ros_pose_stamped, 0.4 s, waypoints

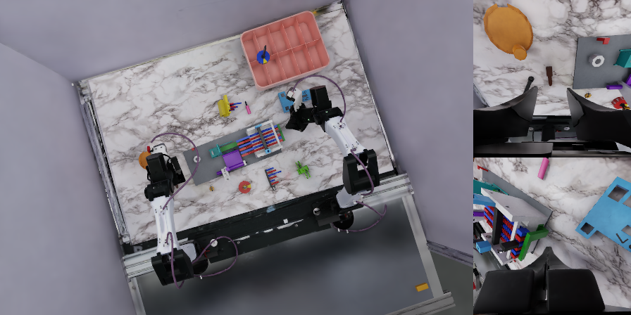R 366 -201 51, 25 70 -68, 51 -69 -52, 0. L 302 291 86, 33 -1 -94, 3 -100 2, 59. Camera 228 49 1462, 5 -1 -100, -29 -96 0
right_pose: {position: {x: 0.3659, y: -0.2009, z: 0.0513}, orientation: {x: -0.893, y: -0.202, z: -0.215, w: 0.341}}
right_gripper: {position: 0.0000}
left_pose: {position: {x: 0.3015, y: 0.2914, z: 0.0864}, orientation: {x: 0.986, y: 0.018, z: 0.167, w: 0.007}}
left_gripper: {position: 0.0592}

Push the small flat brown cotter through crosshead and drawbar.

right_pose: {position: {x: 0.3658, y: -0.2009, z: 0.0514}, orientation: {x: -0.893, y: -0.202, z: -0.214, w: 0.340}}
left_pose: {position: {x: 0.3011, y: 0.2972, z: 0.0714}, orientation: {x: 0.986, y: 0.034, z: 0.165, w: -0.001}}
left_gripper: {position: 0.0602}
